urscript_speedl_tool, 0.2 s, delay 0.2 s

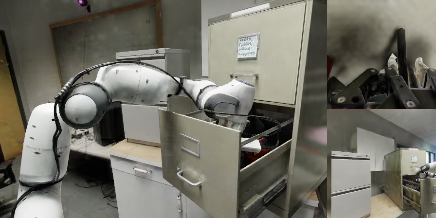R 194 411 676, -19 96 19, -98 -20 4, 35. Camera 602, -1 24 97, 100 6 0

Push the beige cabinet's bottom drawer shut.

speedl(in_tool([0.003, 0.011, -0.060, 0.12, 0.11, 0.01]), a=5)
rq_move(152)
